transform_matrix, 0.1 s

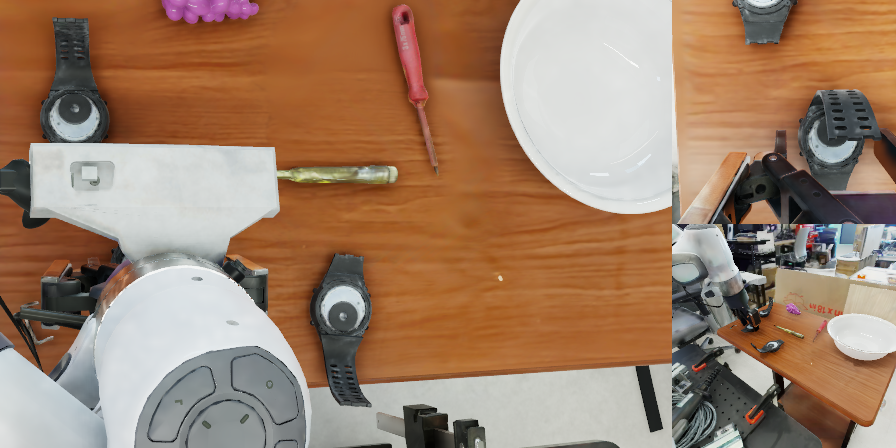R 494 145 17, 26 1 -97, 3 -100 -1, 67. Camera 445 198 719, 11 -27 -96, -3 -96 27
matrix: 0.966 0.027 0.258 0.494 0.025 -1.000 0.014 0.145 0.258 -0.007 -0.966 0.017; gripper: 0.067

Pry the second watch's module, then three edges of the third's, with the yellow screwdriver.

matrix: 0.966 0.025 0.256 0.496 0.023 -1.000 0.009 0.144 0.256 -0.002 -0.967 0.019; gripper: 0.066
